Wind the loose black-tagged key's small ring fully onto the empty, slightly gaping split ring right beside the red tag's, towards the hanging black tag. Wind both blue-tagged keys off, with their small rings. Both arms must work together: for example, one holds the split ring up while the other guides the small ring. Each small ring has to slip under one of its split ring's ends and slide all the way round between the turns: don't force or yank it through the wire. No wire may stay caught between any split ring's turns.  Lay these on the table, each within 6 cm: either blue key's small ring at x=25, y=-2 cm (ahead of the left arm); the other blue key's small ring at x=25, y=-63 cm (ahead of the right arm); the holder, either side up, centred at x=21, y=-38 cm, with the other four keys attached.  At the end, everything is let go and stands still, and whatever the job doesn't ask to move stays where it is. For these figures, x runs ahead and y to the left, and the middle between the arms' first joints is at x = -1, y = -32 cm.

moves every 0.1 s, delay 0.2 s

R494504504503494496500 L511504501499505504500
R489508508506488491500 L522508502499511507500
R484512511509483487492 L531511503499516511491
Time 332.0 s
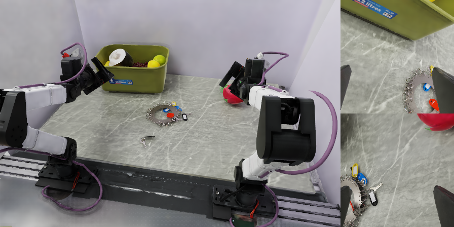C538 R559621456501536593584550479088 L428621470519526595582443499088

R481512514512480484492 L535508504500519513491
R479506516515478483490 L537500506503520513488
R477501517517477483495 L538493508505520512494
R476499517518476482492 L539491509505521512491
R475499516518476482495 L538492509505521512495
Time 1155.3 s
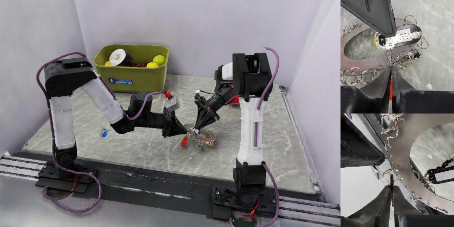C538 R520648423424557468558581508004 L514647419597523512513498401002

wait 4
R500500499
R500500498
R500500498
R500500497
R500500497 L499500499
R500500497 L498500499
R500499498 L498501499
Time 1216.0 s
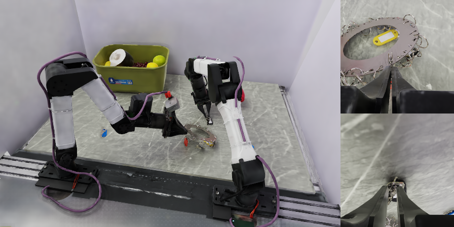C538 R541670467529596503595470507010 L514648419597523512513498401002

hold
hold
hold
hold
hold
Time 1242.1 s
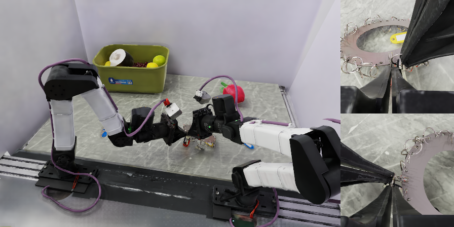C538 R514647418437546562576520562002 L513648417588520544545501410002

R502494506504501499499 L507496490499504497500
R502494506504501500499 L507496490499504497500
R502494506504501500499 L507496490499504497500
R502494506504501500499 L507496490499505497500
R502494506504502499499 L507495490499505497500
R502494507504502499499 L507496490499505497500
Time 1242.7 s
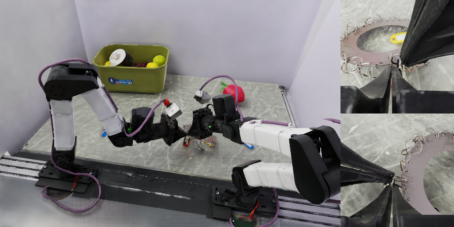C538 R514646418437546562575520563002 L513648417588520544545501411002

R502494506504502499499 L507496490499505497500
R502494506504502499499 L507496490499505497500
R502494506504502500499 L506496490499505497500
R502494506504502500499 L506496490499505497500
R503495507504502500499 L507495490499505497500
R504495507504502500499 L507496489499505497500
R504495508504502500499 L507495489499505497500
R505495508504502499499 L507496488499505497500
R505496509504502499499 L507495488499505497500
R506496509504502499499 L507495487499505497500
R507496510504502499499 L507495487499505497500
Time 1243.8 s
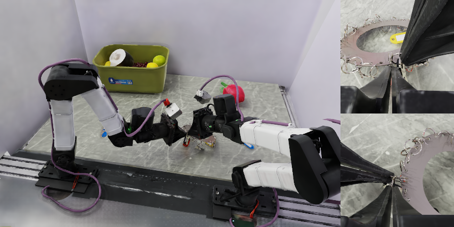C538 R514646418436546561575520563002 L513648417588520544545501411002

R507496510504503499499 L507496487499505498500
R507496511504503499499 L507495486499505497500
R508497511504503498499 L507495486499505497500
R507497511504504498499 L507495486499505497500
R507496511505504498499 L507495486499505497500
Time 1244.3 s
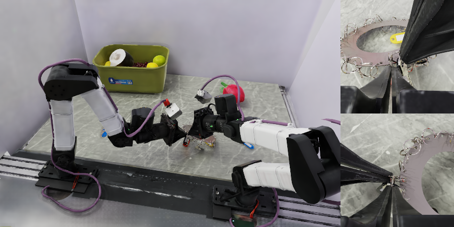C538 R514646418435546560574521564002 L513648417587519545545501411002

R507496511505505498499 L508495486499506497500
R508497511505505498499 L508496486499506498500
R508497511505505498499 L508495486499506497500
R508497511505505498499 L508496486499506497500
R508497511505505498499 L508496486499506497500
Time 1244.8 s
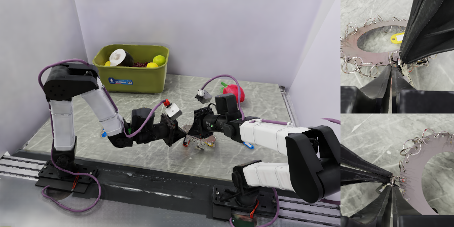C538 R514646418434546560573522565002 L513648417587519546546501411002

R507497511505505498499 L508496486499506497500
R508497511505505498499 L508495487499506497500
R508497511505505498499 L508496487499506497500
R508497511505505498499 L508496486499507497500
R507497511505505498499 L508496487499507497500
R507497511505505498499 L508496486499507497500
R507497511505505497499 L508496486499507498500
R508497511505505498499 L508496486499507497500
R508497511504505499499 L508496486499507497500
R508497511503505501499 L507496486499506497500
R508498511502505503499 L507496486499506498500
R508498511502505504499 L507496486499507498500
R508499512501506505499 L507496487499506498500
R508499511501506505499 L506496486499507498500
R508500511501506506499 L506496486499507498500
R508500510501506506499 L506497485499507498500
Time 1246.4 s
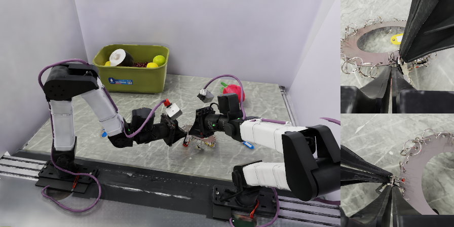C538 R515646418431544558571527565002 L513648417587519546547501412002

R508501510501506506499 L506497485499507498500
R508502510501507506499 L506497485499507498500
R508502510502507504499 L506497485499507498500
R508502510503507502499 L506497485499507498500
R508502510503507500499 L506497485499507498500
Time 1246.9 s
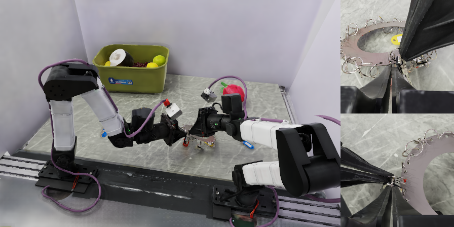C538 R515645418428540556569535564002 L513648417587519546547501412002

R508502510503507499499 L506497485499507498500
R508502510503507499499 L506497485499507498500
R508502510503507499499 L506497485499507498500
R508502510503507499499 L506497485499507498500
R508502509503507499499 L506497485499507498500
R508502509503507499499 L506497485499507498500
R508502509503507499499 L506497485499507498500
R508502509503507499499 L506497485499507498500
R508502509503507499499 L506497485499507498500
R508502509503507499499 L506497485499507498500
R508502509503507499499 L506497485499507498500
R508502509503507499499 L506497485499507498500
R508502509503507499499 L505497485499507498500
R509502509503507499499 L505497486499507498500
R509503509503507499499 L504497486499507498500
R509502509503507499499 L503497487499507498500
R510503509503507499499 L503497488499507498500
R510503508503507499499 L503497488499507498500
R510503508503507499499 L502497489499507498500
R510504508503507499499 L502497490499507498500
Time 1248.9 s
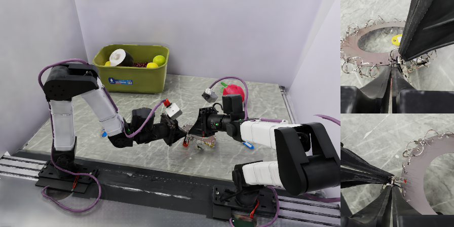C538 R515645418427539556568536563002 L513648417587519546547501412002

R510504507503507499499 L501497491499507498500
R510505507503507499499 L501498492499507498500
R510505507503507498499 L500498492499508498500
R510506506502507498499 L500498493499508499500
R510507506502507498499 L500499492499508499500
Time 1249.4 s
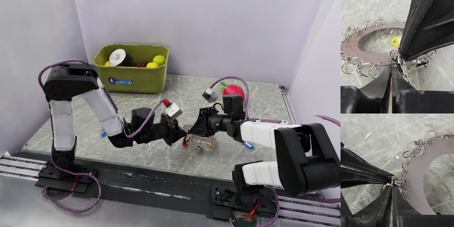C538 R515645418427538556568536564002 L513647417587518546547501412002

R509507505501507498499 L499500491499508499500
R509508505501507498499 L499500491499507499500
R509508505501507498499 L499500491499507499500
R509508505501507498499 L499500491499507499500
R509508505501507498499 L499500491499507499500
R509508505501507498499 L499500491499507499500
R509508505501507498499 L499500491499507499500
R509508505500507498499 L499500491499507499500
R509508505500507498499 L499500491499507499500
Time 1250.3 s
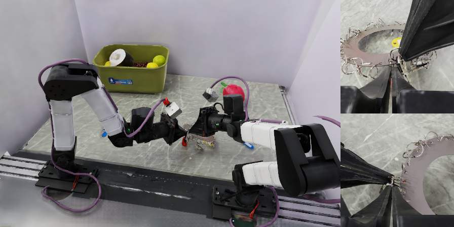C538 R515644419427537557568535564002 L513647417587518546547501412002

R509508505500507498499 L499500491499507499500
R509508505500507498499 L499500491499507499500
R509508505500507498499 L499500491499507499500
R509508505500507498499 L499500491499507499500
R509508505500507498499 L499500491499507499500
R509508505500507498499 L499500491499507499500
R509508505500507498499 L499500491499507499500
R509508505500507498499 L499500491499507499500
R509508505500507498499 L499500491499507499500
R509508505500507498499 L499500491499507499500
R509508505500507498499 L499500491499507499500
R509508505500507498499 L499500491499507499500
R509508505500507498499 L499500491499507499500
R509508505500507498499 L499500491499507499500
R509508505500507498499 L499500491499507499500
R509508505500507498499 L499500491499507499500
R509508505500507498499 L499500491499507499500
R509508505500507498499 L499500491499507499500
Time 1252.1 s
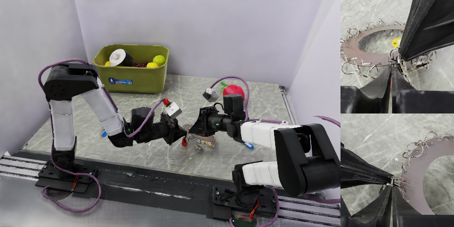C538 R515644419427537557568535564002 L513647417587518546547501412002

R509508505500507498499 L499500491499507499500
R509508505500507498499 L499500491499507499500
R509508505500507498499 L499500491499507499500
R509508505500506498499 L499500491499507499500
R509508505500507498499 L499500491499507499500
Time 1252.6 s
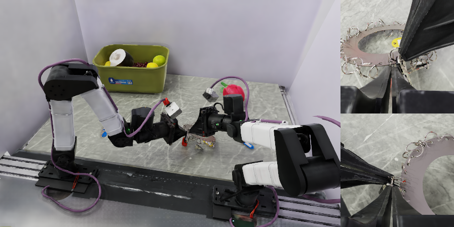C538 R515644419427537557568535564002 L513647417587518546547501412002

R509508505500507498499 L499500491499507499500
R509508505500506498499 L499500491499507499500
R509508505500507498499 L499500491499507499500
R509508505500506498499 L499500491499507499500
R509508505500506498499 L499500491499507499500
R509508504500506498499 L499500491499507499500
R509508504500507498499 L499500491499507499500
R509508504500506498499 L499500491499507500500
R509508505500507498499 L499500491499507500500
R509508505500507498499 L499500491499507499500
R509508504500506498499 L499500491499507500500
R509508505500507498499 L499500491499507500500
R509508504500506498499 L499501491499507500500
R509508504500506498499 L499500491499507499500
R509508504500506498499 L499500491499507499500
R509508504500506498499 L499500491499507500500
R509508504500506498499 L499500491499507500500
R509508504500506498499 L499500491499507500500
R509508504500506498499 L499501491499507500500
R509508504500506498499 L499501491499507500500
R509508504500506498499 L499500491499507500500
R509508504500506498499 L499500491499507500500
R509508504500506498499 L499501491499507500500
R509508504500506498499 L499500491499507500500
R509508504500506498499 L499500491499507500500
R509508504500506498499 L499501491499507500500
R509508504500506498499 L499501491499507500500
R509508504500506498499 L499500491499507500500
R509508504500506498499 L499500491499507500500
R509508504500506498499 L499501491499507500500
R509508504500506498499 L499501491499507500500
R509508504500506498499 L499500491499507500500
R509508504500506498499 L499500491499507500500
R509508504500506498499 L499501491499507500500
R509508504500506498499 L499500491499507500500
R509508504500506498499 L499500491499507499500
R509508504500506498499 L499501491499507500500
R509508504500506498499 L499501491499507500500
R509508504500506498499 L499500491499507500500
R509508504500506498499 L499501491499507500500
R509508504500506498499 L499500491499507500500
R509508504500506498499 L499501491499507500500
R509508504500506498499 L499501491499507500500
R509508504500506498499 L499501491499507500500
R509508504500506498499 L499501491499507500500
R509508504500506498499 L499500491499507500500
R509508504500506498499 L499501491499507500500
R509508504500506498499 L499500491499507500500
R509508504498506499499 L499501491499507500500
R509508505495506499499 L499500491499507500500
R510508505493506500499 L499501491499507500500
R510508505491506501499 L498501492499507500500
R510506505490506501499 L498501492499507500500
R510507505488506500499 L498501491499507500500
R510508505488506500499 L498501491499507500500
